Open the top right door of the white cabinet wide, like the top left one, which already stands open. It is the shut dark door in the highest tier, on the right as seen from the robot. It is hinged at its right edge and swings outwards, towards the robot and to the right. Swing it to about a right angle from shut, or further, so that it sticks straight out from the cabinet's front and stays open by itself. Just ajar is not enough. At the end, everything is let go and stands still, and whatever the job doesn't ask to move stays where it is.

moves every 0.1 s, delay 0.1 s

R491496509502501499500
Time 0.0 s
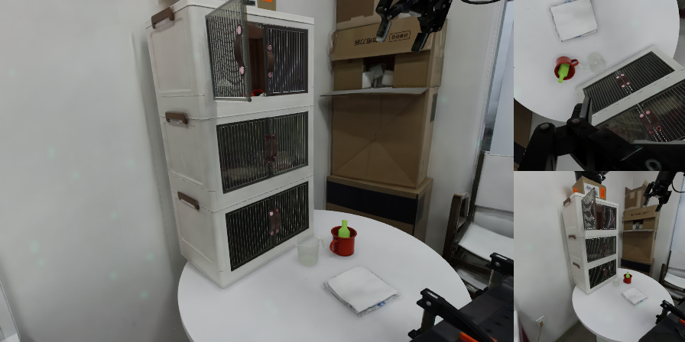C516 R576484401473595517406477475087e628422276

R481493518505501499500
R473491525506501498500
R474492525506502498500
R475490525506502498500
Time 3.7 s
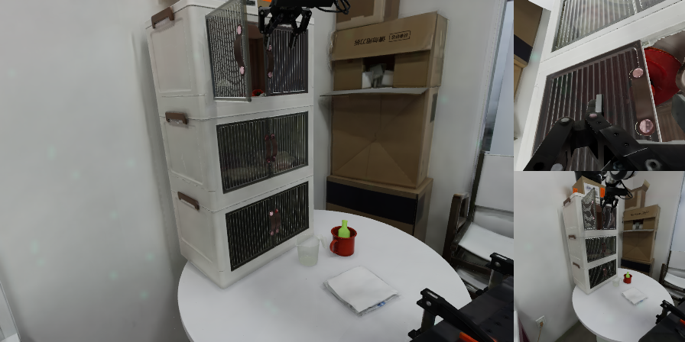C516 R519473458487579560402499480062e599420325

R491511512500500500493
R491512510
R493509509
R496504505
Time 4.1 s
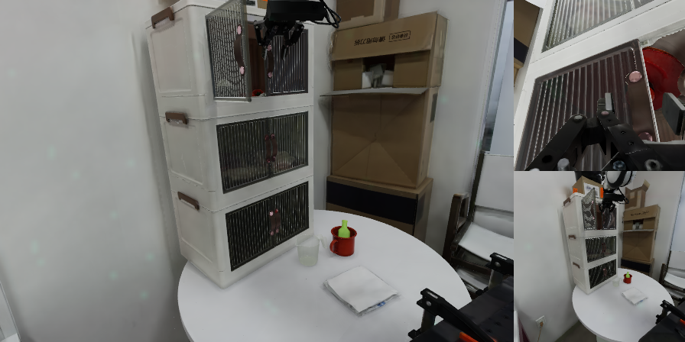C516 R516479463486579560402499480050e597422331

R497503504
R497504503
R496505505
R496505505
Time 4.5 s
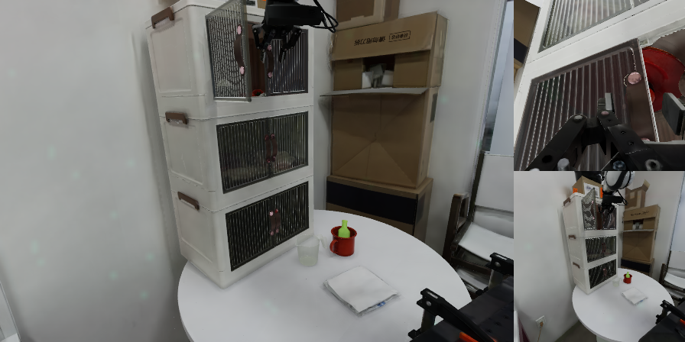C516 R515480464486579560402499480050e596423333

R496504505
R496504504
R497503503
R499501501
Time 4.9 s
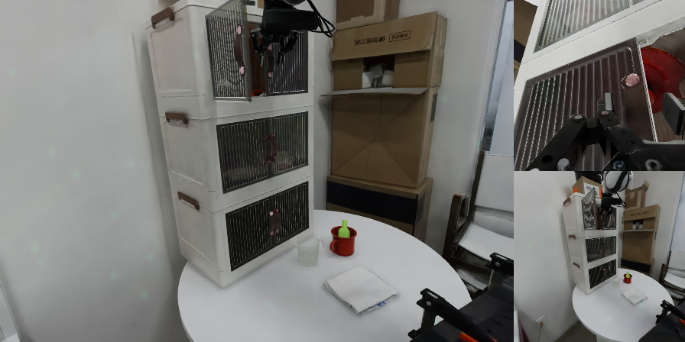C516 R513482466486579560402499480050e595424335

hold
hold
hold
R500499499500500500460
R500499499500500500460
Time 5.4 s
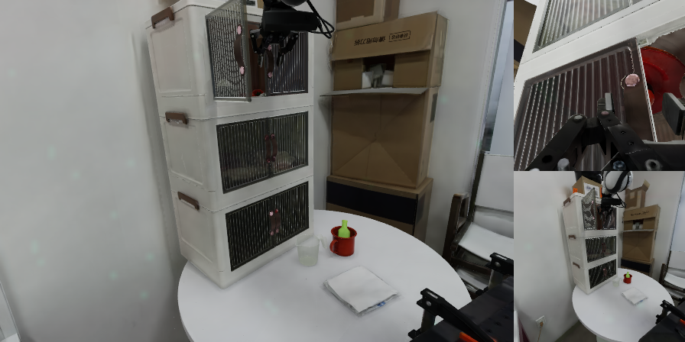C516 R513482466486579560402499479048e595424335

R501500500500500500460
R501501500500500500462
R500500499500500500471
R499500499500500500472
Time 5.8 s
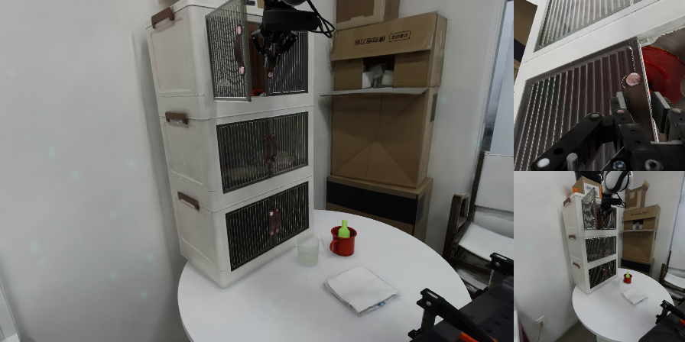C516 R514482466486579560402499480028e595424334

R499500499500500500472
R499500499500500500472
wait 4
R504500495500496500490
R508500490500492500490
R515500484500486500490
R520500482499484500490
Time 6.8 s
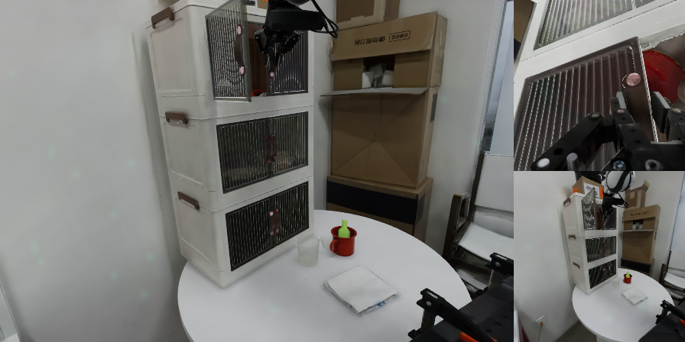C516 R516482464482579559404499472028e597423332

R524500481499481500490
R526500482499480501490
R528500484500479501490
R529500486500479501490
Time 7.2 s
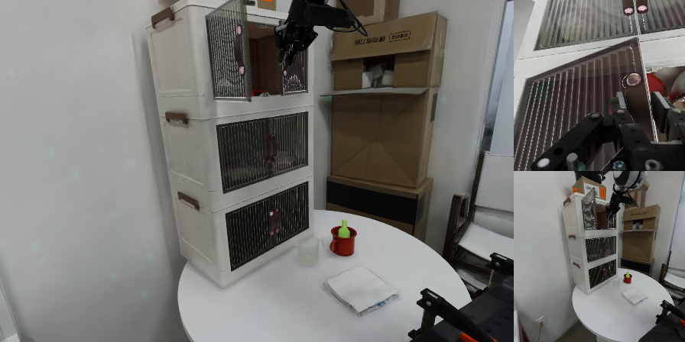C516 R527482457466579551417500444028e603419322

R530500489500480501490
R531500491499479501490
R531500494499479501490
R532501496499479500490
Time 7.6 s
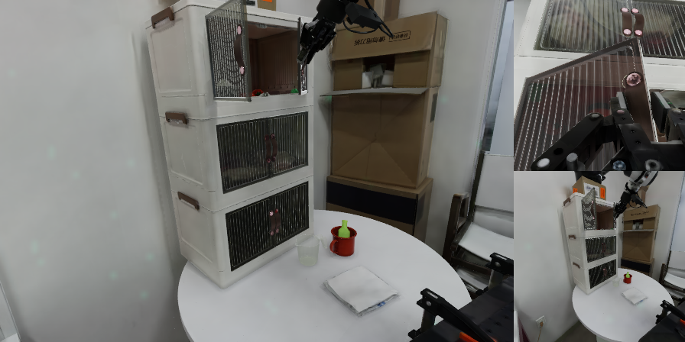C516 R540482453452579539437500422028e606417318

R531501499500480500490
R532501501500481500490
R533501504500481501490
R533501506499481500490
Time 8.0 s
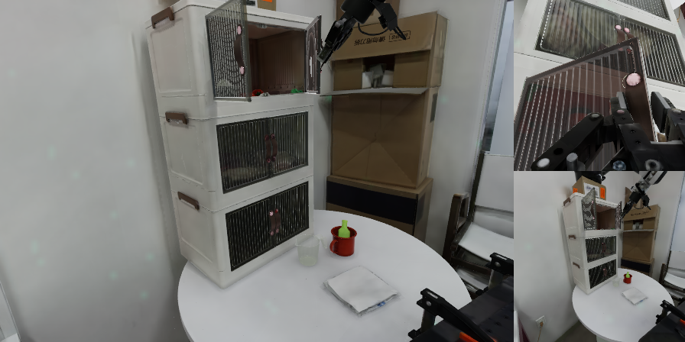C516 R551482453444579526457500410028e608418320

R533501510499482500490
R533501512499482500490
R533501516500483500490
R533501518500483500490
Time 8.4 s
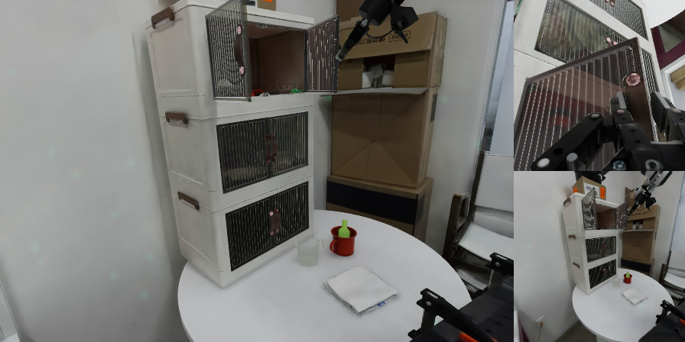C516 R563482455439579510483499401028e610421330

R529501520500484500490
R526501520500487500490
R521501519500490500490
R512501514501496499490
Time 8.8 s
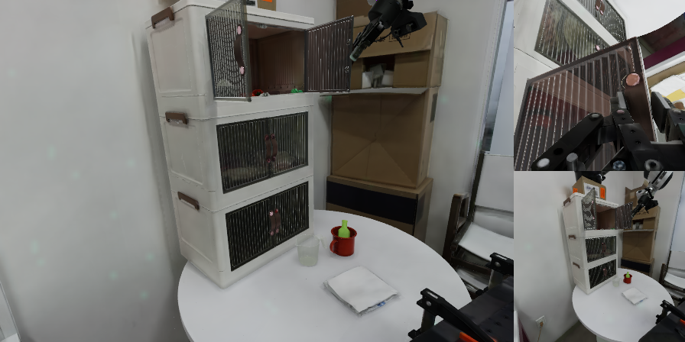C516 R573482461438578494507498400028e612428345

R510501514501497499490
R509501514502496500490
R510501515502495500490
R509501514502496501490
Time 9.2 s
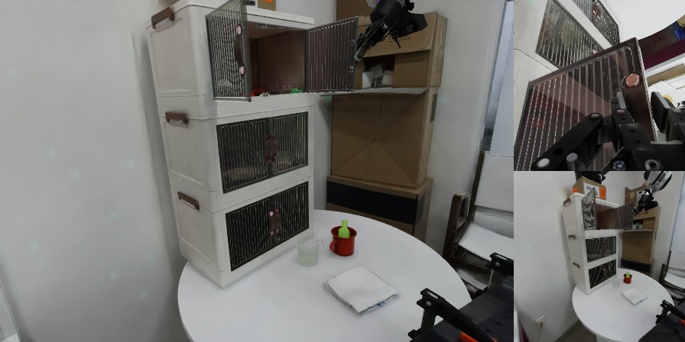C516 R576482463439579490513498401029e613432351

R507501513502497500490
R507501514502497500490
R508501514501497500490
R506501513501498500490
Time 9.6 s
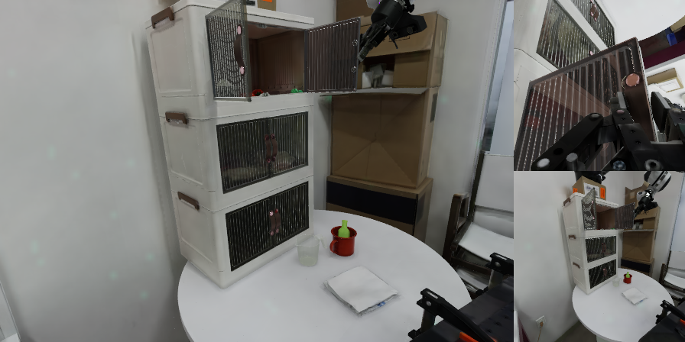C516 R578482465440579486520498402029e614436356

R504501511
R502501509
R501501508
R501501508
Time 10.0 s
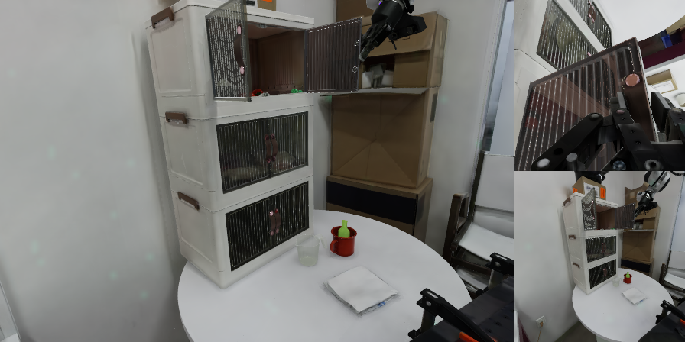C516 R579482466440579485522497402029e615439359

R501501508
R501501508
R501501508
R501501508
R501501508
R501501508
R501501508
R501501508
R501501508
R501501509502502501540
R502501509502502501540
R503500510502502501540
R504499506501500501540
